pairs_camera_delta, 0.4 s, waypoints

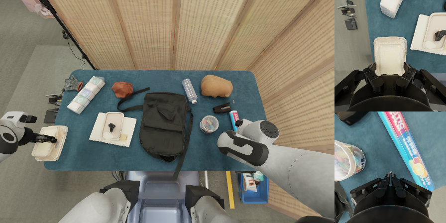R 361 181 782, -2 36 93, 89 43 -15, 4. L -596 144 651, -4 36 93, 100 2 4, 85. Camera 835, 1 -36 -93

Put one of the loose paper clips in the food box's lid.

R: position x=-92 y=-52 z=-89 rotation rx=+0.5 ry=-2.9 rz=-7.2 grip=-4 | L: position x=+0 y=+0 z=+0 rotation rx=+0.2 ry=+0.0 rz=+0.2
